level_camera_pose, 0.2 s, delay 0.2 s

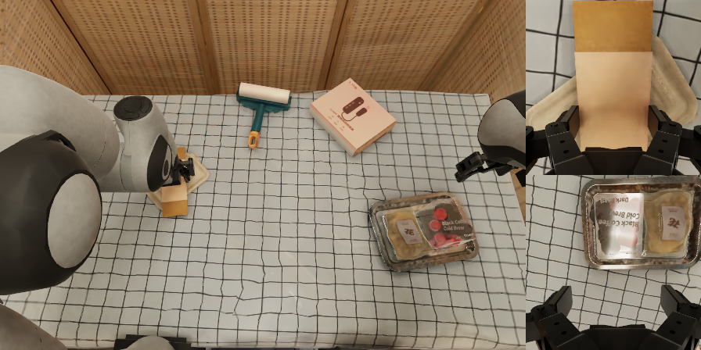R 463 626 285, 1 100 0, -99 1 -16, 85. L -247 814 354, -3 100 -1, -99 -3 -14, 63. Camera 839, 0 91 41, 100 0 0
R616657321501600500401501484085 L438703339497600499401497486063

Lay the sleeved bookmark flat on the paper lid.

R616656321501600500401501484085 L439703340500600500401500486043
